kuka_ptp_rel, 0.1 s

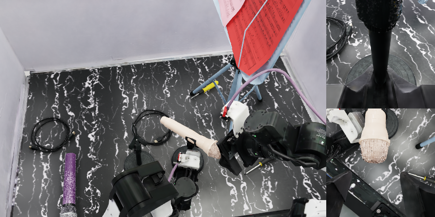R joints 59 64 76 -60 12 15, 162 -92 262, 53 45 -72, 64 -77 -1, 70. L joints -67 118 29 84 -48 -3, 263 -13 52, 94 -33 -5, -33 -94 0, 16. Camera -176 141 991, 56 -8 -82, -14 -99 1

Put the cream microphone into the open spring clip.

R: PTP_REL {A1 0.02, A2 0.32, A3 -0.38, A4 0.71, A5 0.03, A6 0.01}
R: GRIP(69.9)
L: PTP_REL {A1 0.00, A2 -0.06, A3 0.00, A4 -0.05, A5 0.00, A6 0.00}
L: GRIP(0.0)
